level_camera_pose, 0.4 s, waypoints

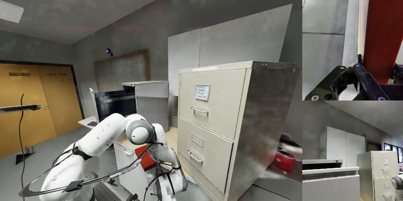R 7 705 686, -20 4 98, -1 -100 4, 41. Camera 730, -1 23 97, 100 5 0
R502676421480504598499400504041

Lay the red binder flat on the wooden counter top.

R500677422482500598500400500001
